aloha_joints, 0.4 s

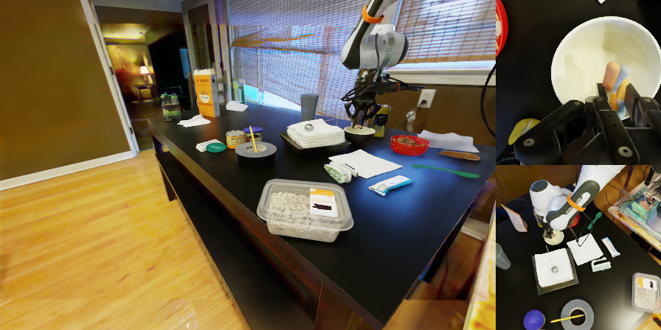R joints -17 39 -18 -106 22 144 6, 533 -362 82, 4 1 -100, 82 58 3, 23. Camera 167 504 330, 71 -54 -45, -62 -78 -5
[-0.294, 0.685, -0.322, -1.845, 0.387, 2.512, 0.106, 0.26]

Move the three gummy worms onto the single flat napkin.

[-0.242, 0.616, -0.369, -1.907, 0.337, 2.475, 0.162, 0.00]
